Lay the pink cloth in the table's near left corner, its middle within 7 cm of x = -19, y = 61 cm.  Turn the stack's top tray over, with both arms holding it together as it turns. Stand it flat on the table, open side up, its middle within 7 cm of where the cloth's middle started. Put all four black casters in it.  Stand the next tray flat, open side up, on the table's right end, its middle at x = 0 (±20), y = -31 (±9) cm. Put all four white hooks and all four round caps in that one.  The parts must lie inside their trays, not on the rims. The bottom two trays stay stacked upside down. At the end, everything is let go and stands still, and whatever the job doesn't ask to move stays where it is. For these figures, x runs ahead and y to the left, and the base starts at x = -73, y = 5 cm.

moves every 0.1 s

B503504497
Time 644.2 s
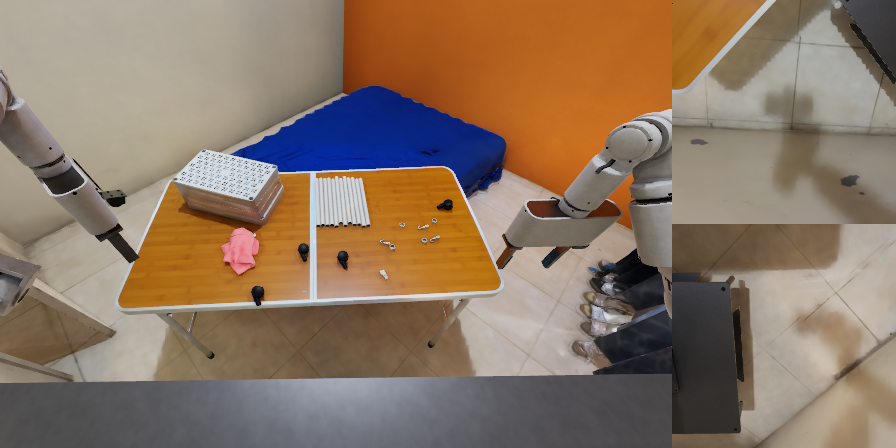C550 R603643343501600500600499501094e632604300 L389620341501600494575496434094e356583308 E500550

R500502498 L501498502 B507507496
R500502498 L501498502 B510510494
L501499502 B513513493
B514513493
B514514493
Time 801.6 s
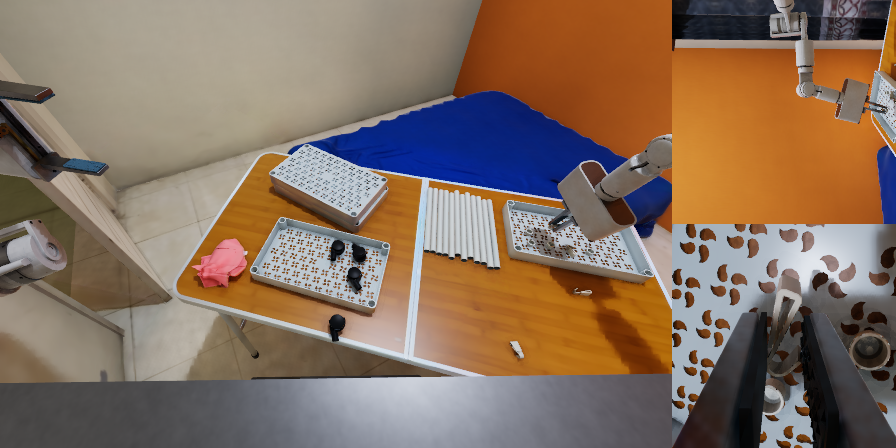C551 R649657376509596527516525405012e661570290 L421553329598501479499600500094e366595301 E500550

R500515499
R500515499499500501490
R500514499
R500510500
R500505500500500500516
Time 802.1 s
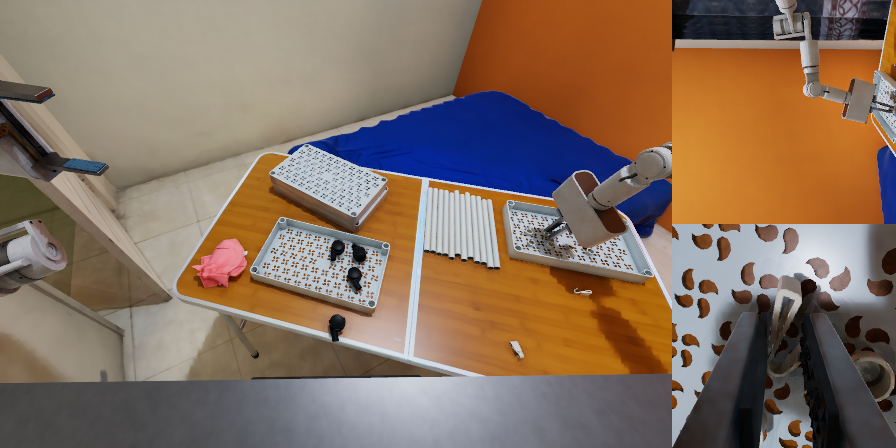C551 R650664376509596526516524404014e660573291 L421553329598501479499600500094e366595301 E500550

R500501500500500500516
R500500500500500500510
hold
hold
hold
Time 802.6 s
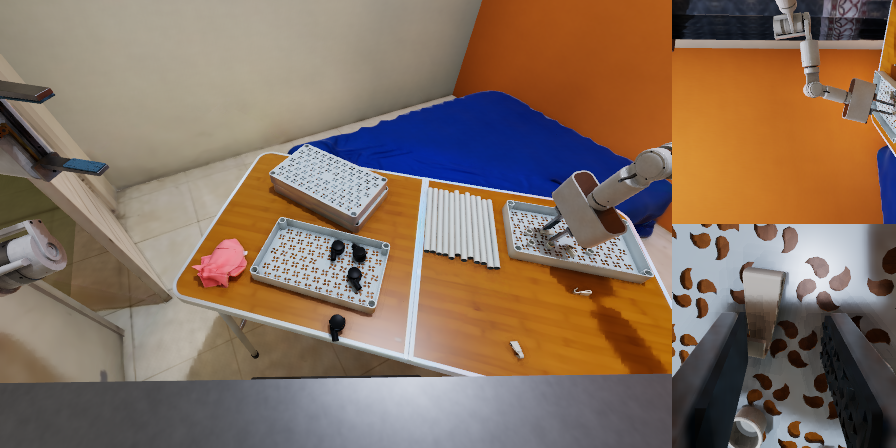C551 R650664376509596526516524404027e660572291 L421553329598501479499600500094e366595301 E500550

R500488500
R500475500
R500460501500500500519
R501450501500500500519
R501469501501500500510
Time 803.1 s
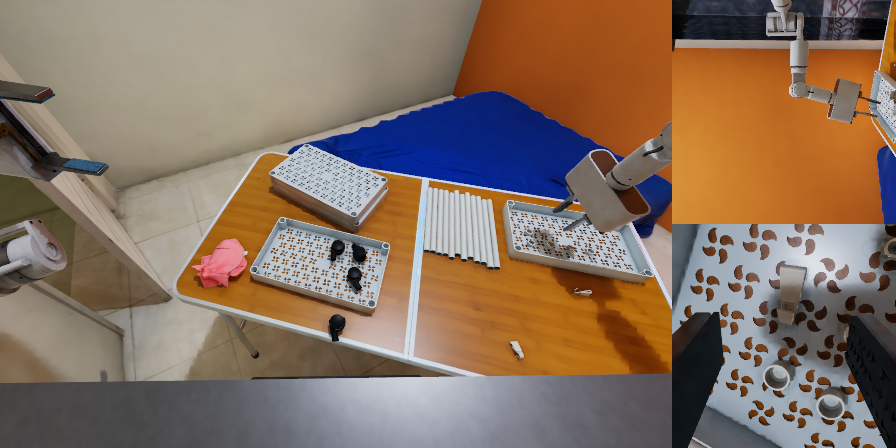C551 R649647376509596526516525404045e662566290 L421553329598501479499600500094e366595301 E500550

R500492501
hold
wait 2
R501502493499501500500e502497497
R503507473496503502500e510491488
R504514448491506504500e517485478
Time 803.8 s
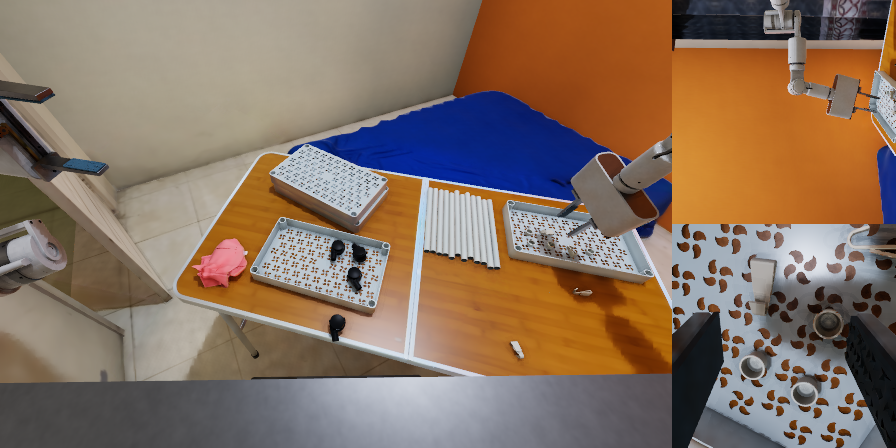C551 R650649368508597521512520403045e665563286 L421553329598501479499600500094e366595301 E500550

R505519428488509506500e521482471
R504520418486510507500e521482467
R501517424487511506500e517485470
R499510450491508504500e510490481
R500504480497503502500e504496492
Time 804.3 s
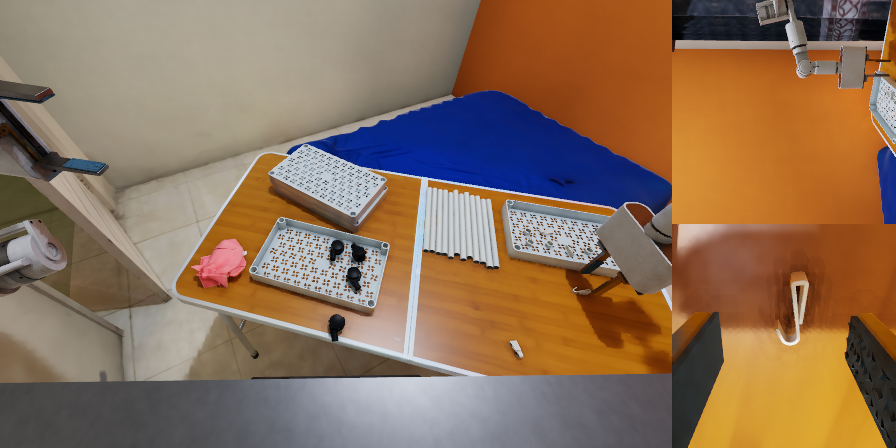C551 R651657334500600500496500400045e673556274 L421553329598501479499600500094e366595301 E500550

R500501496
hold
hold
hold
R500506500499505500500
R499512499499510500500
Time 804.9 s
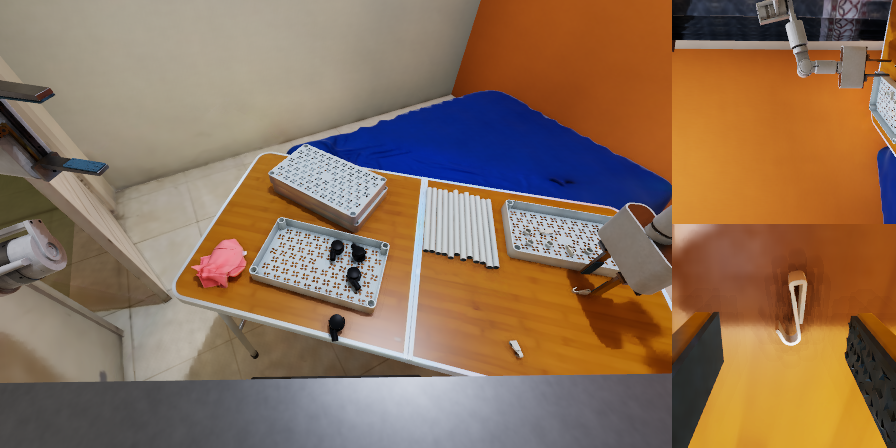C551 R651659334500600501490501401045e673556273 L421553329598501479499600500094e366595301 E500550

R498514498500511500500
R499508499500506500500
R500509499
R500513500
R500514500
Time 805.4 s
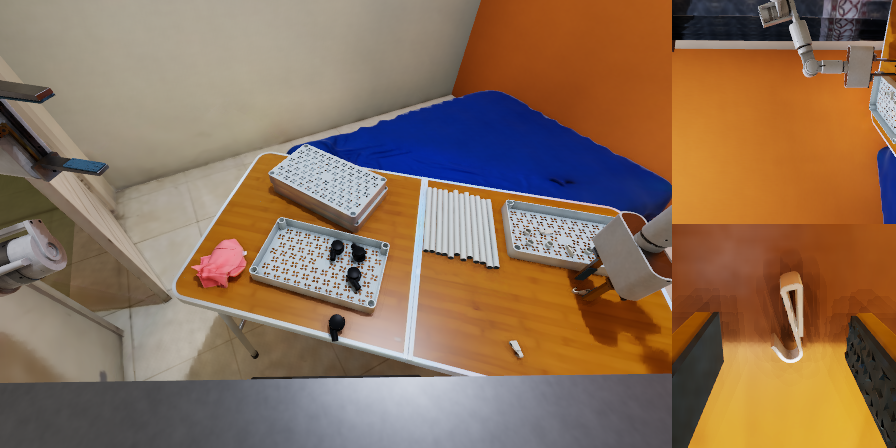C551 R650664334499600501482500402045e673558274 L421553329598501479499600500094e366595301 E500550

R500512500
R500507499500500500460
R500502499500500500460
R500500500500500500465
R500500500500500500478
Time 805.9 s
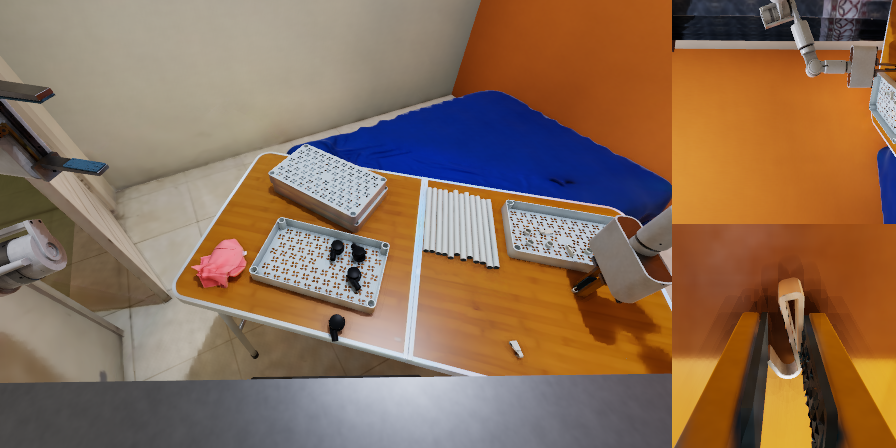C551 R650667334499600501482500402011e672559275 L421553329598501479499600500094e366595301 E500550

R500500500500500500489
R500500500500500500489
R500500500500500500489
R500484500
R500468500
R500462502
R500462501
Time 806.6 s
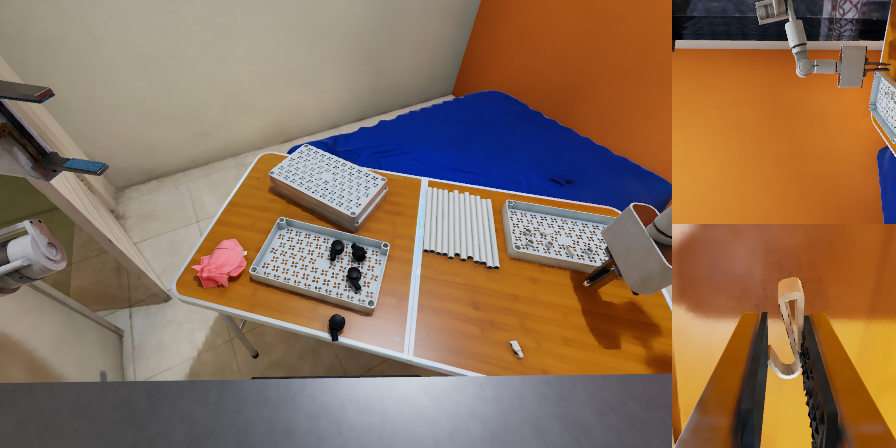C551 R651655333500600500482500402011e673555273 L421553329598501479499600500094e366595301 E500550

R500478501
R500494501
hold
hold
R504500505501500499490e499501501
R515500519503499498490e498505505
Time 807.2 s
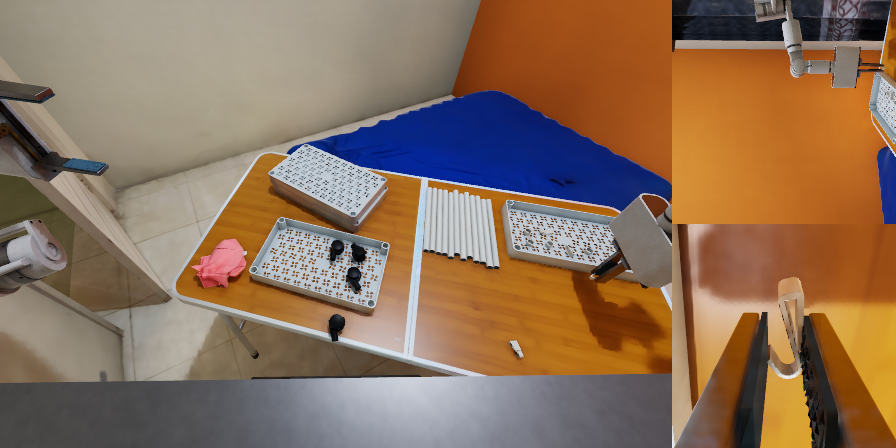C551 R652651336500600502482502402011e673554273 L421553329598501479499600500094e366595301 E500550

R529500533505499498490e496509509
R540502540506500497490e495513511
R547504538506501496490e494516512
R548507530504501497490e494517511
R545509519503501497490e494516510
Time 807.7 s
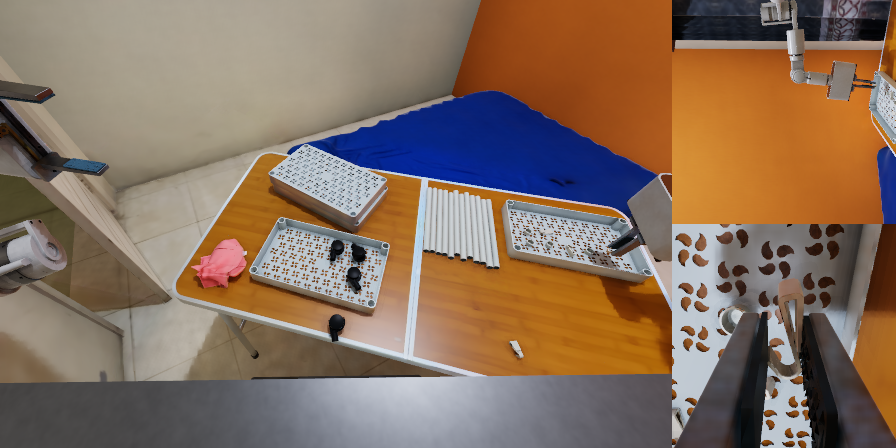C551 R675652354506599511483512402011e671561278 L421553329598501479499600500094e366595301 E500550

R536510510e496512507
R522507504e497508505
R507503501e498504502
hold
hold
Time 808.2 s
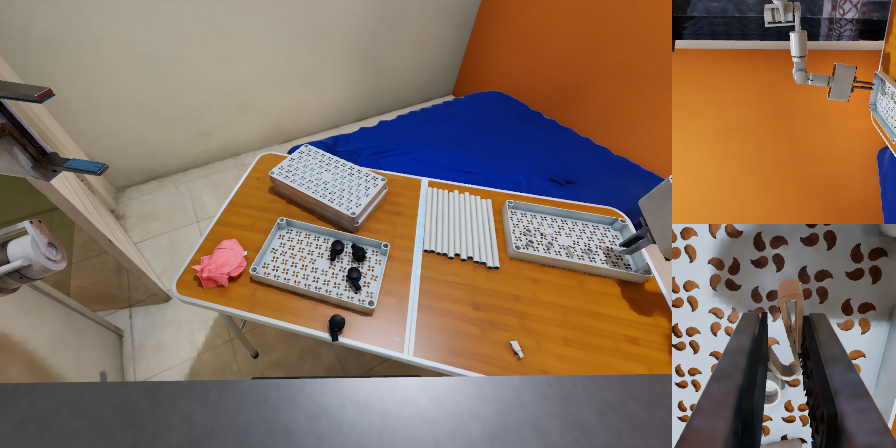C551 R683655356508599512483513402011e669564280 L421553329598501479499600500094e366595301 E500550

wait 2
R500506500
R500512500500501499490
R500515499
R500515499
R501514499
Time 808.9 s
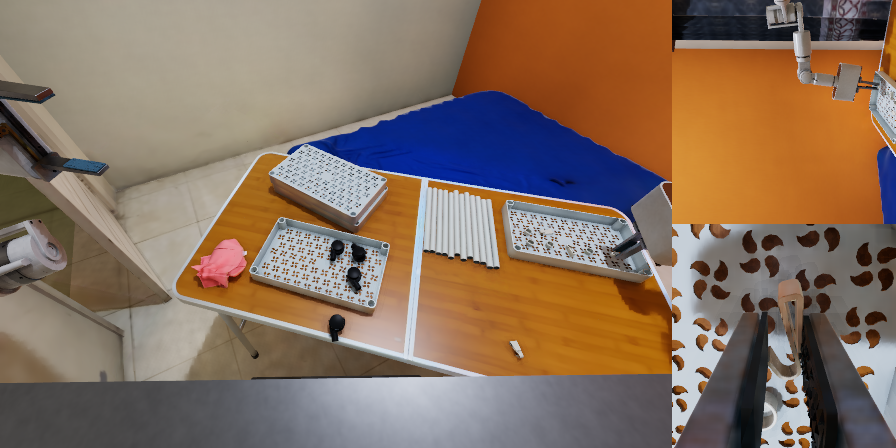C551 R683661356508599512482514403011e669566280 L421553329598501479499600500094e366595301 E500550

R501514499
R500512499
R499506500500500500516
R500502500500500500516
R500501500500500500510
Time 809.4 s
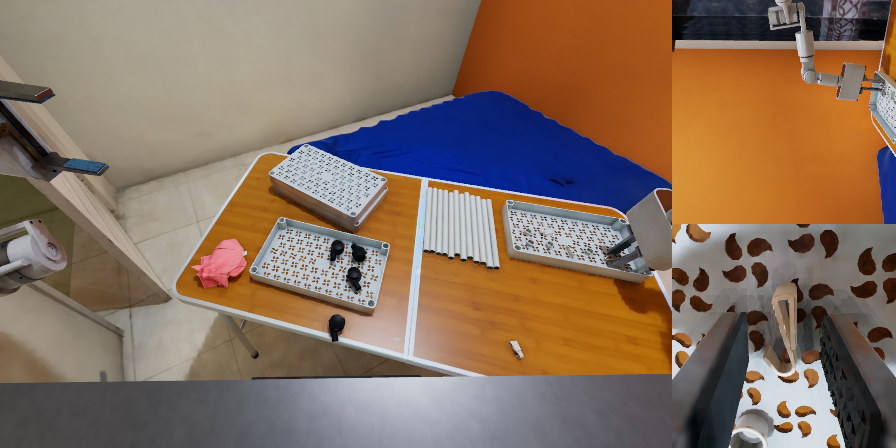C551 R683664355509599512482514403026e669568280 L421553329598501479499600500094e366595301 E500550

hold
hold
hold
R500487500
R500475500
R500460501500500500520
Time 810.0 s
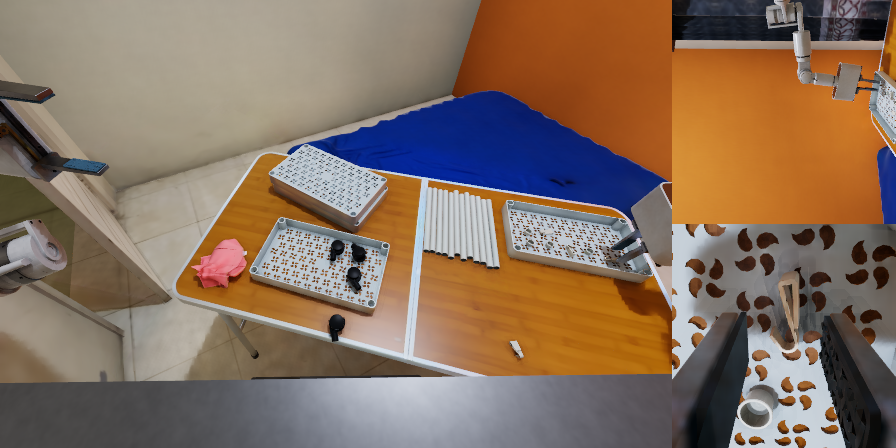C551 R682658355508599512482513402031e669565280 L421553329598501479499600500094e366595301 E500550

R500450501500500500520
R501469501500500500510
R501492501
hold
hold
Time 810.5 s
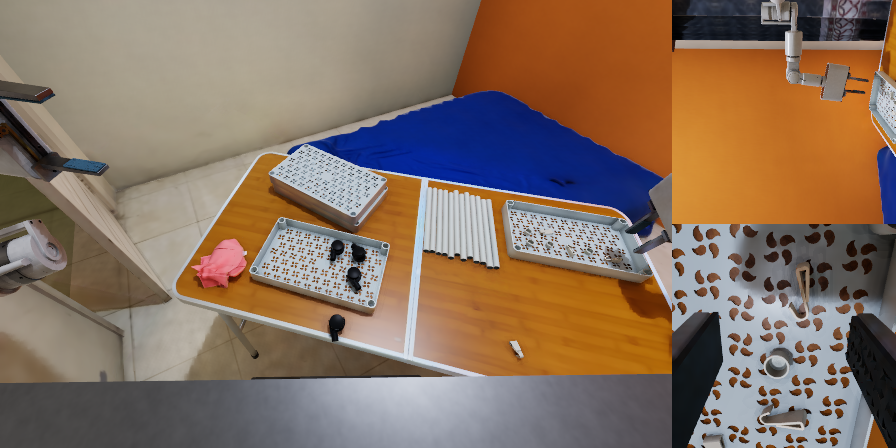C551 R683647356508599512482514403046e670560279 L421553329598501479499600500094e366595301 E500550

hold
R493500503500497500500e500500501
R474501510500488499500e497498505
R448503517500476499500e494496511
R424504519500465499500e490493516
R406505511500457500500e487490519
